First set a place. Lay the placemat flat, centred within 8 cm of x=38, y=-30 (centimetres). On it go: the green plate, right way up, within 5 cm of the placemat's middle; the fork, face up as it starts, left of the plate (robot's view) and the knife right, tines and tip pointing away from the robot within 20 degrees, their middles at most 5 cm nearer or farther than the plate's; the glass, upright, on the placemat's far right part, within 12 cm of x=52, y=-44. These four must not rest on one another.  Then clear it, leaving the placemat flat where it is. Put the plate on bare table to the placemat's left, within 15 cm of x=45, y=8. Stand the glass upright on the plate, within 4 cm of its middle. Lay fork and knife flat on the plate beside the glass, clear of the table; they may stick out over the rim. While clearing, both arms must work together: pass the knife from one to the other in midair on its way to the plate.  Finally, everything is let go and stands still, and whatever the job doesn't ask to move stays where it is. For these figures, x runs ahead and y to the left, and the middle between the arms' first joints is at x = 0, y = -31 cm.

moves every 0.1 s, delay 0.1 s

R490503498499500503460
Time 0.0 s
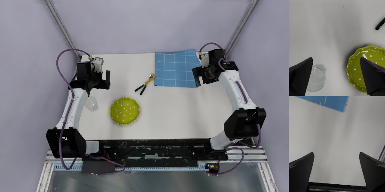C560 R579694385498587550597490522088 L432691387512568572598502482089

R481505496498499507460
R467509493497499511468
R456512491496498515495
R449512490496499517500
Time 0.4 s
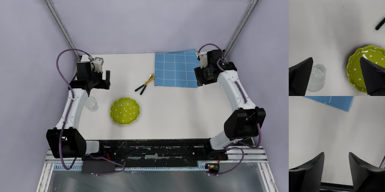C560 R574696383492588547597496524047 L432691387512568572598502482089

R448511491497499519500
R448508494498500519500
R448507495499501520500
R447504496500501520500
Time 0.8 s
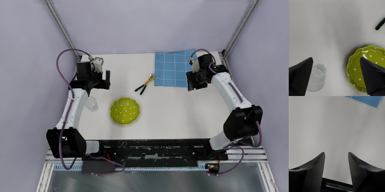C560 R560701379479589540596512525046 L432691387512568572598502482089

R446504496500501520500
R446503497500501520500
R445501498500500520500
R445501498500500520500
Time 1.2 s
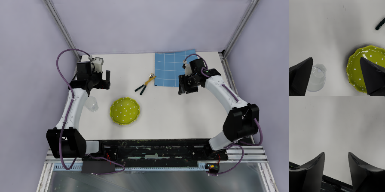C560 R546706375465587536593527524046 L432691387512568572598502482089

R445502498500500520500
R445504497499500520500
R445505497499501520500
R445505498499501519500
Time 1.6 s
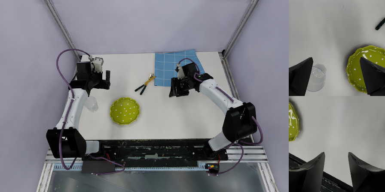C560 R532709372452582533588541524046 L432691387512568572598502482089

R444505499499501518500
R444504499500500516500
R444503499500500515500
R445503498501501512500
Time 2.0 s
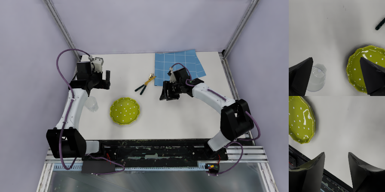C560 R518713369443577530582552523046 L432691387512568572598502482089

R446504498501501510500
R448505499502502508500
R452506501503503505500
R465502505503504504500
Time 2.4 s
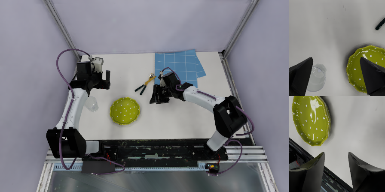C560 R503717365438574526579557524046 L432691387512568572598502482089

R470502508504504504500
R474500511505504504500
R474500512506504504500
R475499510505502504500
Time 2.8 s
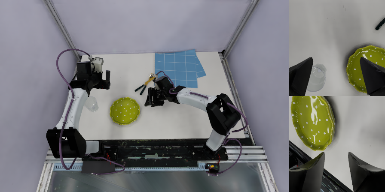C560 R497722363439575527579557522046 L432691387512568572598502482089

R478497511505502504500
R482496513505502505500
R483494513506502505500
R483494512506502505500
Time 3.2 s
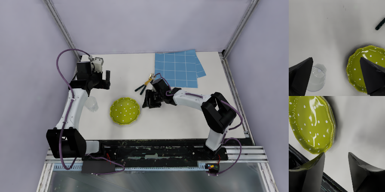C560 R494725363439575527579557521046 L432691387512568572598502482089

R483495511505502504500
R484497510505502504500
R486496509504501504500
R488493510505501504500
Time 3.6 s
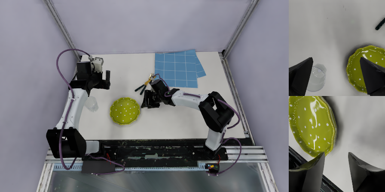C560 R493727364439574528579557521046 L432691387512568572598502482089

R489491509505501504500
R490490509504501504500
R490491508504501503500
R491491507504501503500
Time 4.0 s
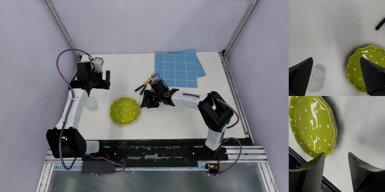C560 R492727364438574528579558522046 L432691387512568572598502482089

R491492507504501503500
R493492507503501503500
R495493506502501502500
R497495504
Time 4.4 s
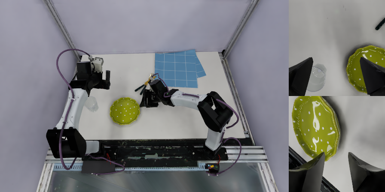C560 R490725366437571531578559523046 L432691387512568572598502482089

R499498502
hold
R501502499
R501502499
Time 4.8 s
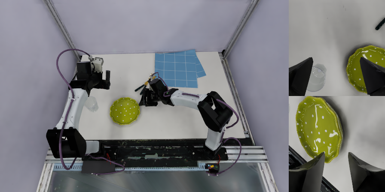C560 R489724366437571531577559523046 L432691387512568572598502482089

R501501499
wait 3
R501501499
hold
R497506500
R492511502
R488516504
R485518505
R484515505
R485511506503500502500
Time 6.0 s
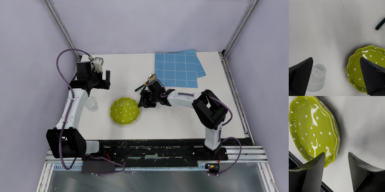C560 R487732366439574529579557521046 L432691387512568572598502482089

R485508506503500503500
R486507506503500503500
R487507505503501503480
R488508504503501502480
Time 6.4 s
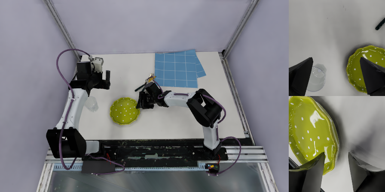C560 R484736367438573529579558522041 L432691387512568572598502482089

R491505503503501502485
R493502503
R496500503
R498500502
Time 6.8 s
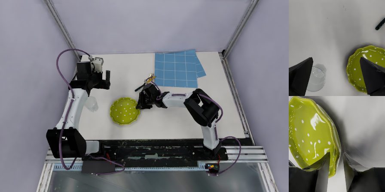C560 R482737367438572531578558523026 L432691387512568572598502482089

R498500502
R498500502
R499500501
hold
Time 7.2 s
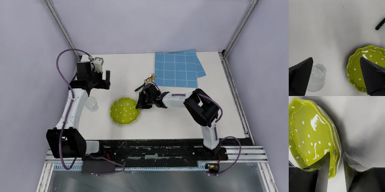C560 R481737368437571531578558523026 L432691387512568572598502482089

hold
hold
R501501499499500500474
R501501499499500500474
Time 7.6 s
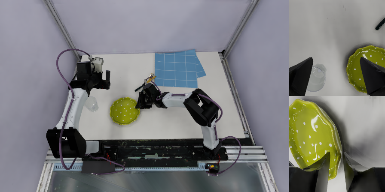C560 R481736368437571532578559523017 L432691387512568572598502482089

R501502499499499500484
R500500498499499500491
R500500498499499500491
R500500499499499500491
R499493499501499501491
R498486500502499502491
R498477501503499503491
R497469502504499504491
R498460501502499503491
R499451500501499502491
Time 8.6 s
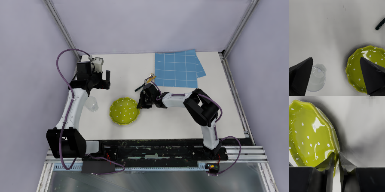C560 R482737368438572532578558522010 L432691387512568572598502482089

R499446500500499501491
R498444501
R496449502503499504491
R494453504504499506491
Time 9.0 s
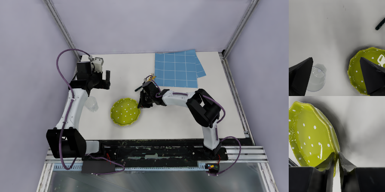C560 R484733366443577528582554520010 L432691387512568572598502482089

R492455506506499507491
R490456507506499508491
R490456508507499509491
R490457508507499509491
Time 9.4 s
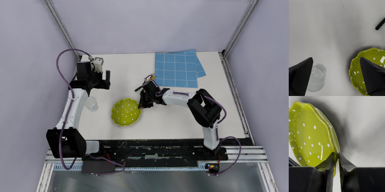C560 R484732366444578527583553519010 L432691387512568572598502482089

R489458508507500509491
R488461509507500509491
R489470508505500508491
R492484505503500505491
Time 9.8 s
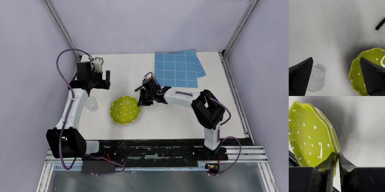C560 R482722368440573531580556523010 L432691387512568572598502482089

R496499501
R498507499
R498507499
R498507499
R499507499
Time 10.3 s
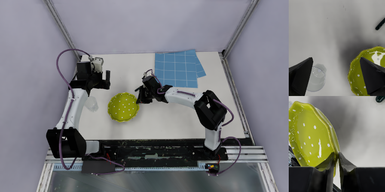C560 R482720369438571533578557524010 L432691387512568572598502482089

R499508498
R500508497
R501509497
R502510497
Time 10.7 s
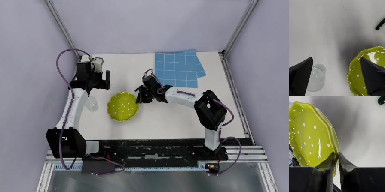C560 R481719369437570533578558524010 L432691387512568572598502482089

R502510497
R502510497
R502508497
R502505498
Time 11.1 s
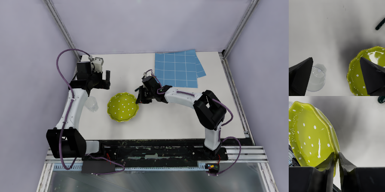C560 R481721368438571532578558523010 L432691387512568572598502482089

R501501499
R508499505500505500491
R516499511500510500491
R527498520500517501491
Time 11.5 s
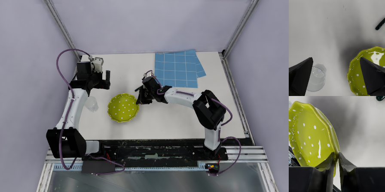C560 R482723368438572531579558521010 L432691387512568572598502482089

R536494528502522501491
R542485539504527502491 L508505502500505499460
R544475545507530502491 L515510504500509498460
R542467547509530504491 L525518507499516497460
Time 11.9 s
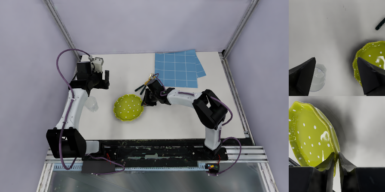C560 R493730372448577538583555502010 L432691387513568572598502481051

R540466545510530504491 L535524510499521496476
R541469543510530503491 L540526512500525495481
R544474542509530502491 L543525513501527494491
R546476542508531501491 L543522513502528494500
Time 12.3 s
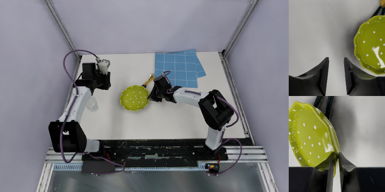C560 R503727381458575552581556484010 L441700389528570565593497463028

R547476542508531501491 L544521513502528494500
R548474543508531501491 L544521512503528493500
R549473541509531501491 L544519512503528493500
R550473540509532501491 L544517513504526493500
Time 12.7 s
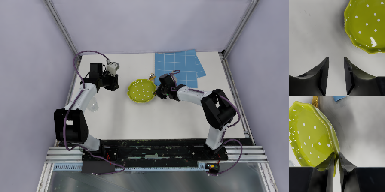C560 R513727390472575560574556464010 L452709392546570555582491443028

R551473540509532500491 L544515514504524494500
R552473540508532499491 L544512516505519494500
R553473540508533499491 L543508519506515494500
R554473541507532498491 L539508520507511495500
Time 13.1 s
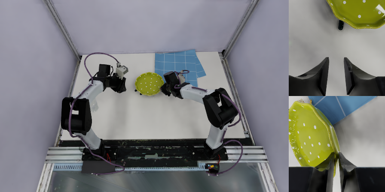C560 R524727397487574566563557448010 L463719393557570543570487430028

R554472543508532497491 L535510521507508495500
R554474544508531497491 L529510521507505496500
R555479543507530496491 L525510520506503496500
R556485540505528495491 L517502517505502496500
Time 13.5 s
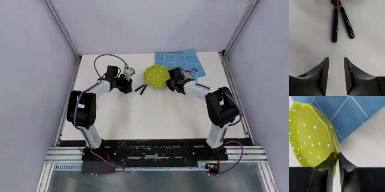C560 R535723407501572569548561437010 L471726397560568541565488425028

R558487537503527494491 L511496513504501496500
R558486537503525494491 L507491510504500497500
R558483537504524494491 L506490509504500497500
R558483536505522493491 L505491508503500497500
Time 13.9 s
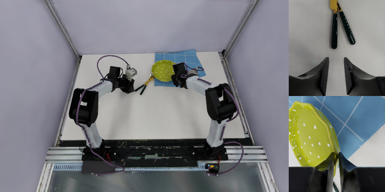C560 R546724416513573567535559428010 L473727398561567542565488425028

R557485535505521493491 L505491507503501498500
R549496528504518493491 L504492505502501498500
R541505521504515493491 L504493504
R531504514503512492491 L504495503
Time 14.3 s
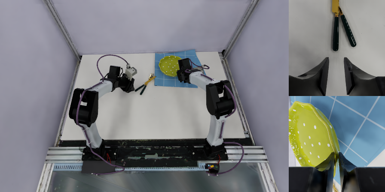C560 R556726423521574564526559424010 L473726400562566544565489424028

R523504511504509492491 L503498501
R520501511506508493491 L502499499
R520500512507508493491 L501501499
R520498511507508493491 L501502499
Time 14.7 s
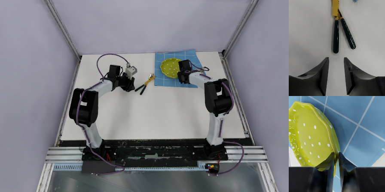C560 R557731424522574563525558423010 L474725400563565544564489424028

R521501509506508493491 L500502499
R521501507505508492491
R521501507505508492491
R521498507505508492491
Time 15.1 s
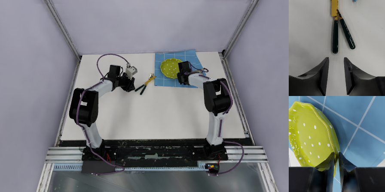C560 R557734424522574564525559423010 L474725400563565543564489424028

R521498507505508492491
R521500506504508492491
R522502506504508492491
R522501505503508492491
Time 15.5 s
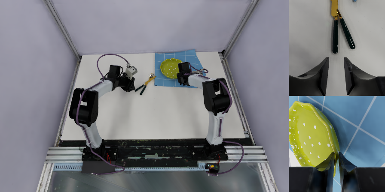C560 R556735425522573565525561424010 L474725400563565543564489424028

R522500503503508492491
R522499502502508492491
R522499502502508492491
R522499502501508491491
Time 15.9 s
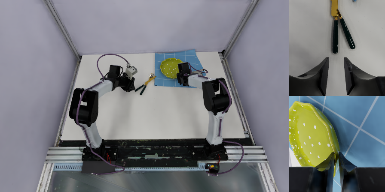C560 R556735425522572566524561425010 L474725400563565543564489424028

R522499502501508491491
R522499501501508492491
R520499501501507493491
R517498501501506494491
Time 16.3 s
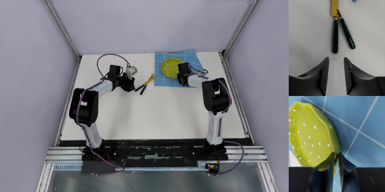C560 R558735426526571566524561425010 L474725400563565543564489424028

R514498500501505495491
R509498500500503496491
R504499499
hold
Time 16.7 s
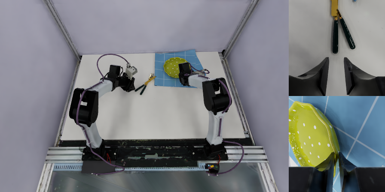C560 R562735426532569565523561424010 L474725400563565543564489424028

hold
R498500499
R498500499
R498500499
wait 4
R499500499500499500521 L503506502
R499499499500499500521 L506513504500502500500
R500500499500499500519 L509519506
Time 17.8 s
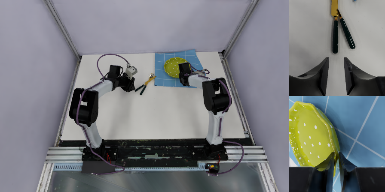C560 R562734427532568566523562425028 L474727400563565542564488424028

R499502497 L512520509501503500500
R500496493499499500500 L514515511503503499500
R501489490500499501500 L514511513504503499500
R502479487501499501500 L513505515505502498500
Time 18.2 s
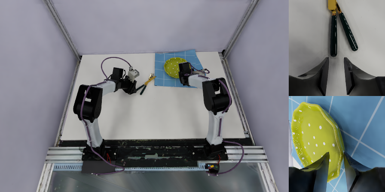C560 R562733427532567567523563426029 L477736400563568538562485423028

R503472485502499501500 L513502515506502498500
R502463486500499501500 L512500514506501498500
R501459487497499500500 L511502512505501499500
R495465482491496496500 L509501508503501499500
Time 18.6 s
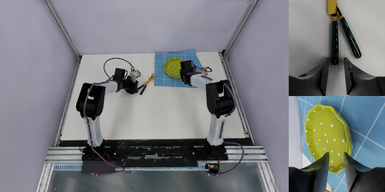C560 R563721426531564571522568430029 L479738403564565540561488422028

R488469480488494493500 L506501506
R477484472487490488500 L503502503
R466499465485486484500 L502501502
R459510461485484482500 L502501502
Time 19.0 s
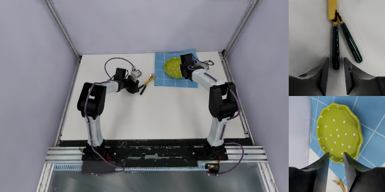C560 R557711424531564570530563429029 L480738404565565540560488421028

R460513462485484480500 L502502502
R464510466488485481500 L502501501
R467507468489486481500 L502501500
R467508469490488483500 L501501499500499501472
